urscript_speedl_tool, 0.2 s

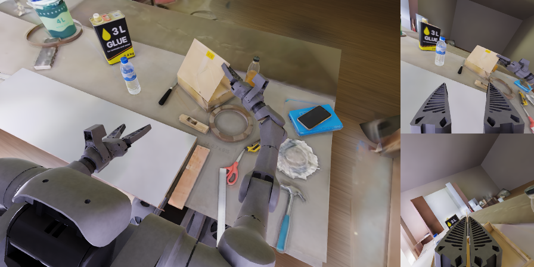R 114 625 779, -52 -14 85, 65 59 49, 4. L -252 693 493, 38 36 85, 90 -34 -26, 119. Camera 836, 0 83 56, 100 -1 0

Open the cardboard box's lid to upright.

speedl(in_tool([-0.004, -0.079, -0.020, 0.15, -0.37, -0.56]), a=5) # right
rq_move(255) # right
speedl(in_tool([0.000, 0.000, 0.000, 0.00, 0.00, 0.00]), a=5) # left
rq_move(2) # left
